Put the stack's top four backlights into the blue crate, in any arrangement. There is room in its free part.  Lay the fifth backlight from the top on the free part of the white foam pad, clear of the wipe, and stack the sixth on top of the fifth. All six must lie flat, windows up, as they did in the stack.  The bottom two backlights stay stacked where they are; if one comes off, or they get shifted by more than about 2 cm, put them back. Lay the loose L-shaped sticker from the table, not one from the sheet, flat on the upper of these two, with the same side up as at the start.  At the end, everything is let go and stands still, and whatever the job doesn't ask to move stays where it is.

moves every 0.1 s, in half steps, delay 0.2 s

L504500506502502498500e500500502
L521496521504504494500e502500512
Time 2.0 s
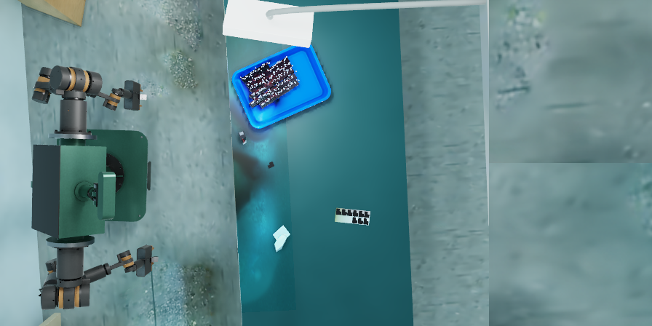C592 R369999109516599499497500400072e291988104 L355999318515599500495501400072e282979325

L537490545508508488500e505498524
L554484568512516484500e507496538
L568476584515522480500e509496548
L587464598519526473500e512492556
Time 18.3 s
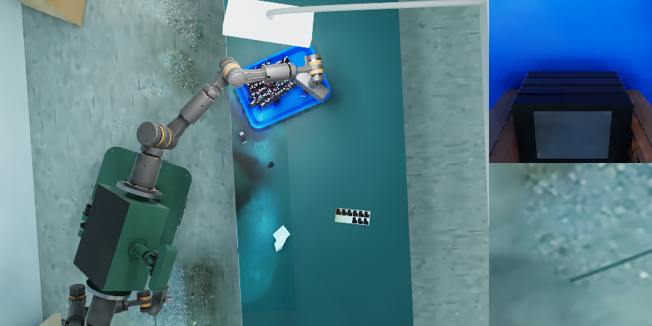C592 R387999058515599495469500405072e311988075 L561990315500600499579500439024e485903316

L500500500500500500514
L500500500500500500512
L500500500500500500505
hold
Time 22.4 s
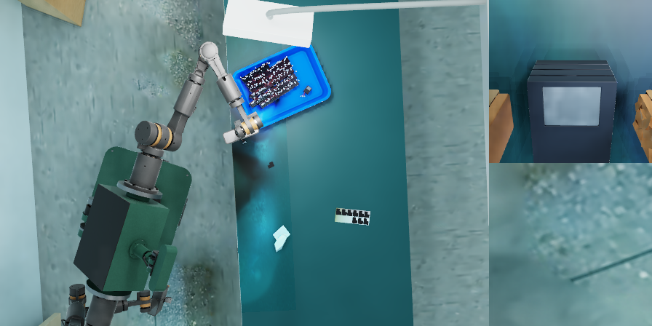C592 R387999058515599495469500405072e310988075 L490987267500600500594500535037e462906338

L500500500500500500492
hold
hold
hold
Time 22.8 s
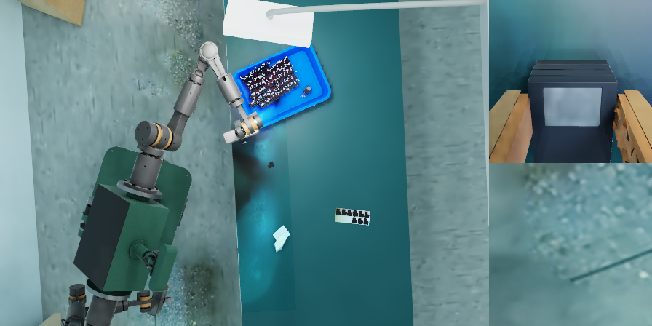C592 R387999058515599495469500405072e311988075 L490987267500600500594500534024e462906337

L502484499
L501466497
L514468470499510498500
L526476443499520498500
L538486415500530500500
L547492391500540500500
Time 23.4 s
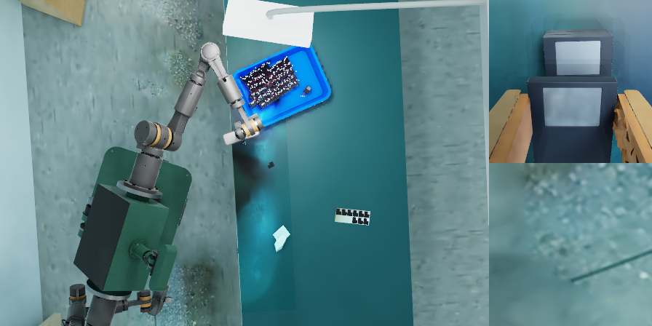C592 R387999058515599495470500405072e311988075 L490983265500600500595500532024e463903337

L550496386502542499500
L549498382502542499500
L549498382502542499500
L549498384502540499500
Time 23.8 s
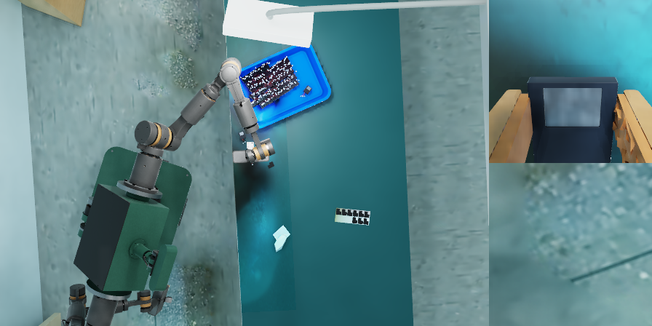C592 R387999058515599495470500405072e311988075 L502980240500600499600500502024e484887313

L548500380502540499500
L548500380502542499500
L551498383500540500500
L547498382500540500500
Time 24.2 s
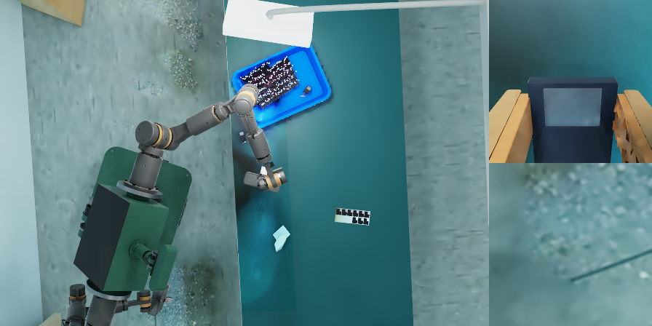C592 R387999058515599495469500405072e311988075 L513980215500600500596499471024e496883286

L545498379502540499500
L544500381500540500500
L548500382500540500500
L543500385500542500500
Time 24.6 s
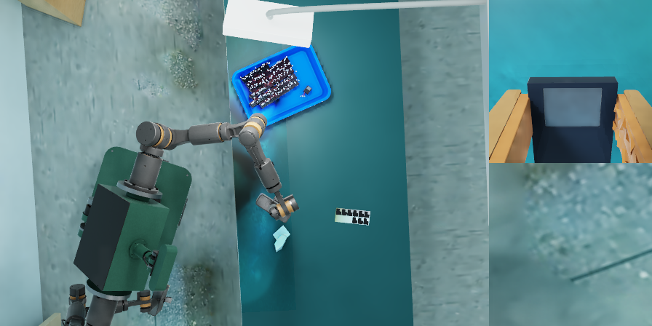C592 R387999058515599495469500405072e311988075 L524979189501600500582499443024e500886260

L537504398500536500500
L531506421500528500500
L513516450500516500500
L507524475
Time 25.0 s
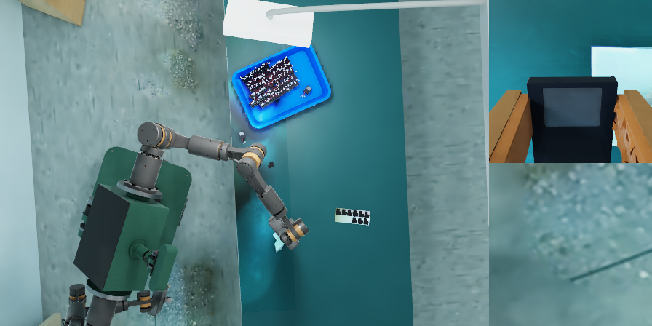C592 R387999058515599495469500405072e311988075 L534978167500600500562499422024e498894236

L503514491
L499504498
hold
hold
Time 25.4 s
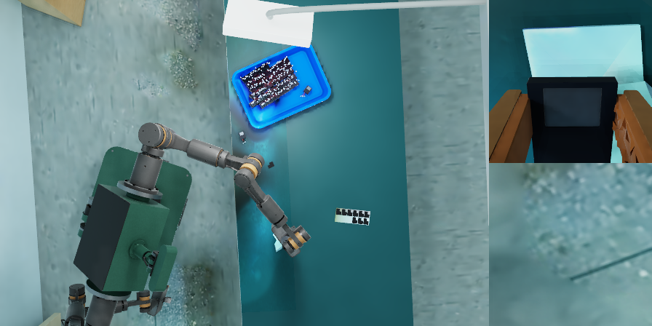C592 R386999057515599495469500405072e310988075 L535982161500600500559500419024e497899228

L503512510
L506526519
L506536517
L501540508
L499528504
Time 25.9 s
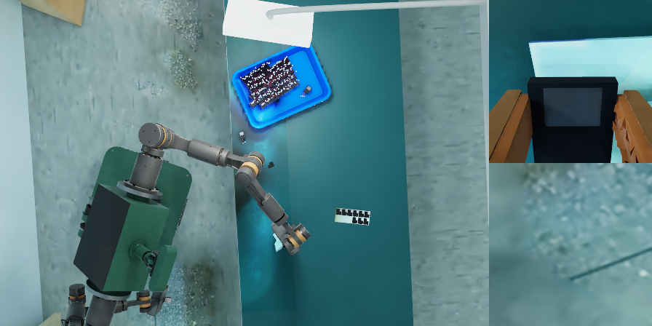C592 R386999057515599495469500405072e310988075 L535985163500600500558500419024e497900229

L501516502
L500506500
hold
hold
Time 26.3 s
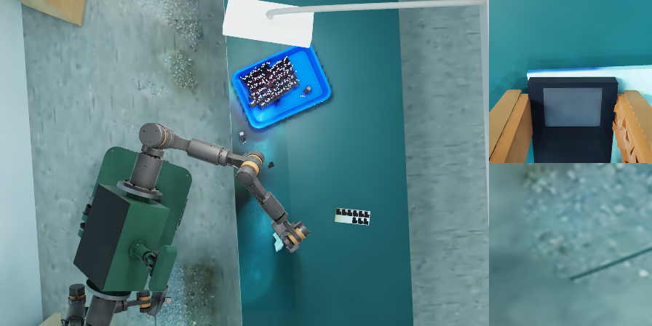C592 R386999057515599495469500405072e310988075 L535990163500600500558500419024e498903229

hold
L500500500500498500509
L500500500500498500509
hold
hold
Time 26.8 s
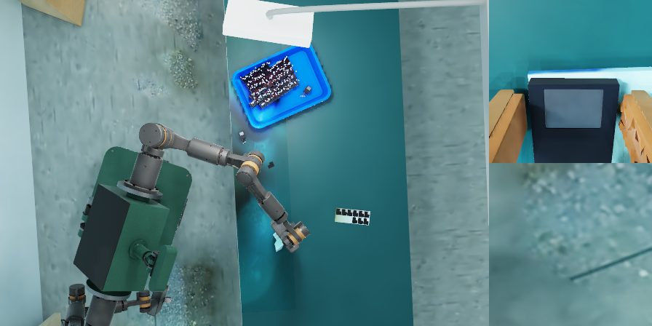C592 R386999057515599495469500405072e310988075 L535991164500600500559500419030e498903229

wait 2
L500482500
L500466500
L489466525500492500500
L480470549500486500500
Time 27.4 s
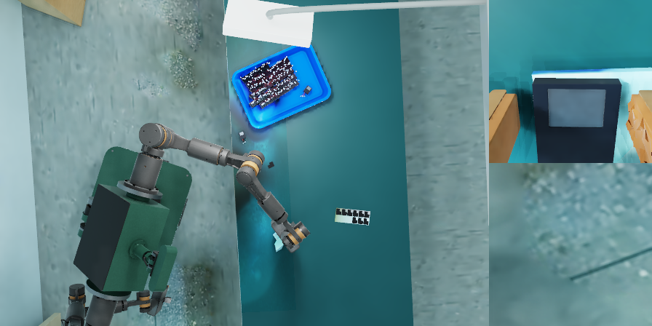C592 R386999057515599495469500405072e310988075 L535989164500600500559500419032e498902231

L470480581500472500500
L458490604499460498500
L455492618499460498500
L455492620498460501500
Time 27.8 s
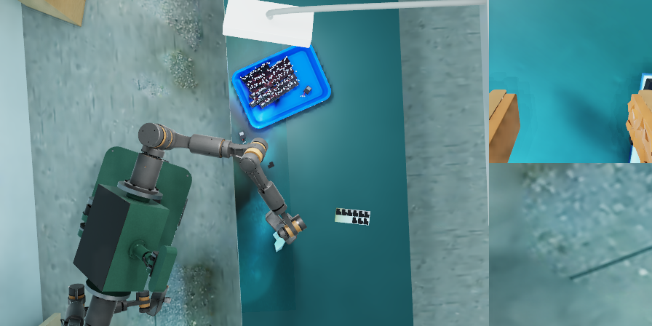C592 R386999057515599495468500405072e310988075 L529985176500600501571501430032e501894245

L450492617498460501500
L453492619500458500500
L454494616500460500500
L452494617500460500500
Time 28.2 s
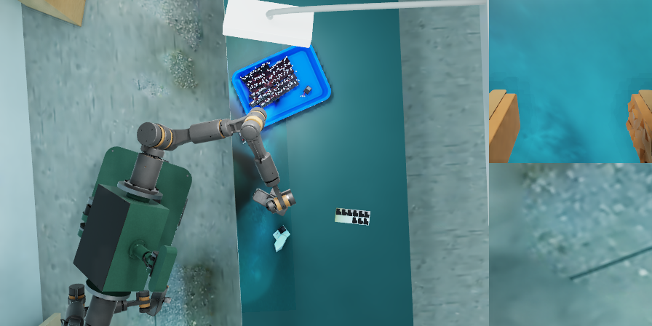C592 R386999057515599495469500405072e310988075 L518983201500600500590500455032e500886272

L450494617500458500500
L452494617498458501500
L450496616498460501500
L450496617500458500500
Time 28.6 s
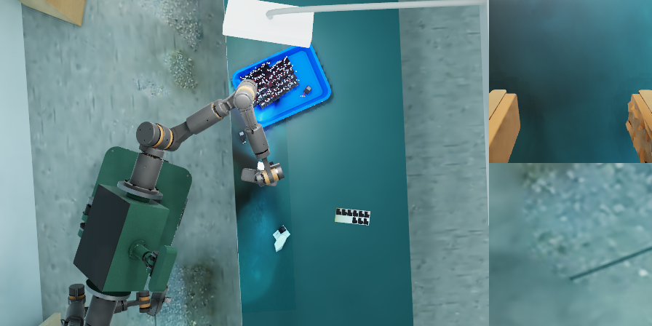C592 R386999057515599495469500405072e310988075 L509982223500600500598500482032e495885294

L451496613498458501500
L452496610498458501500
L460500589498464501500
L469504573497470499500
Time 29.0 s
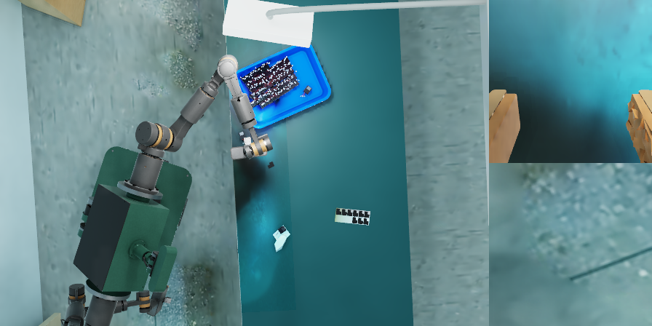C592 R386999057515599495469500405072e310988075 L497982251500600501599500517032e478893323

L481514544497484499500
L489522518
L494512508
hold
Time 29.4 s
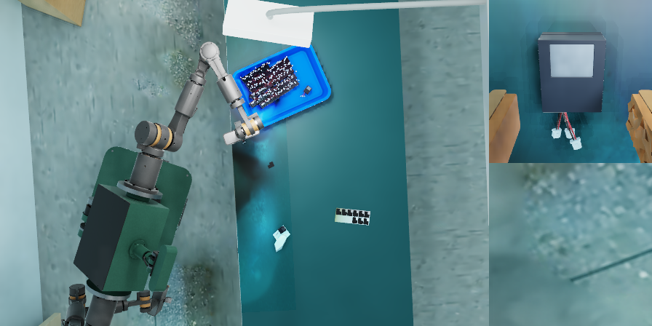C592 R387999057515599495469500405072e310988075 L491983266500600500594500534032e463904337

hold
hold
L502514499
L502528499
L498524501
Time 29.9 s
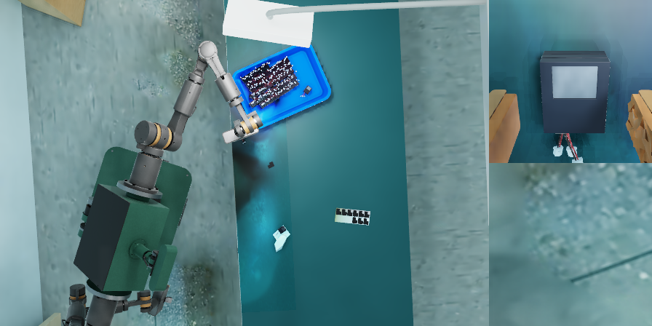C592 R387999058515599495469500405072e311988075 L490985267501600499594500534032e461906338

L498514501
L500506500
hold
hold
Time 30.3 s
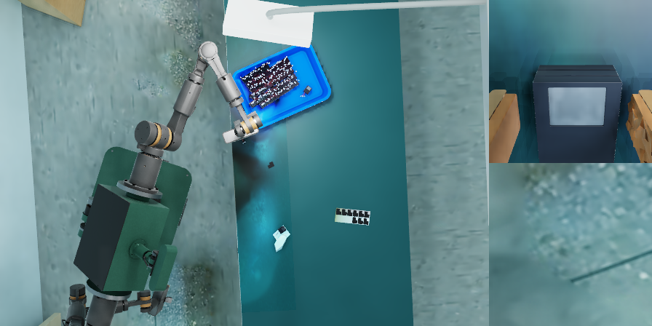C592 R387999058515599495469500405072e311988075 L490989267500600499594500534032e461906338

hold
L500500500500500500488
L500500500500500500488
L500500500500500500494
hold
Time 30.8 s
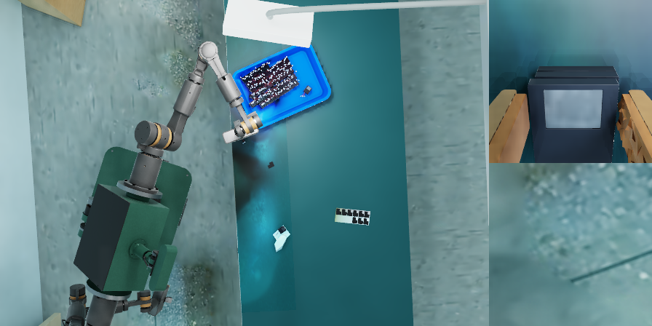C592 R387999058515599495469500405072e311988075 L490989267500600499594500534025e461906338

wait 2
L500484500500500500507
L500468500
L514468472500510500500
L526472443500518500500
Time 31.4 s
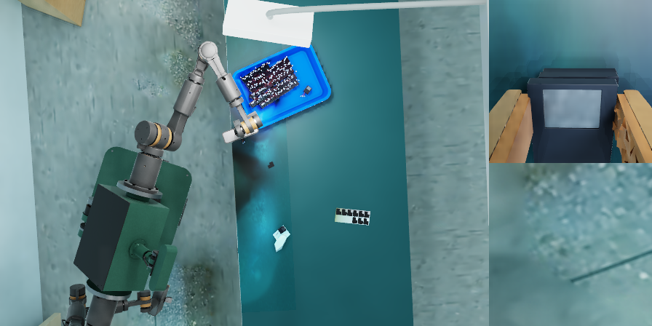C592 R387999058515599495469500405072e311988075 L490987267500600500594500534024e463905337

L539482416502530499500
L549488396502540499500
L553492389502544499500
L552494385502542499500
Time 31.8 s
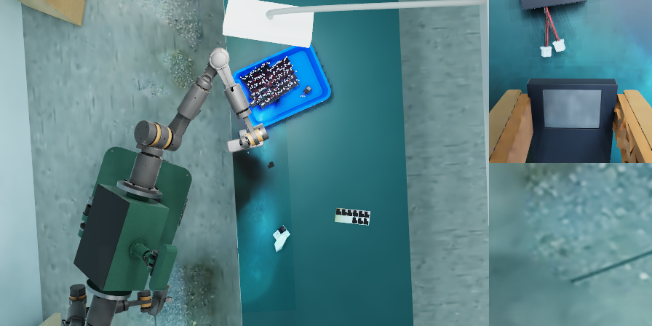C592 R387999058515599495470500405072e311988075 L496981253500600499598500518024e474894326

L548494388502540499500
L549494384502542499500
L552494385502542499500
L549494384500542500500
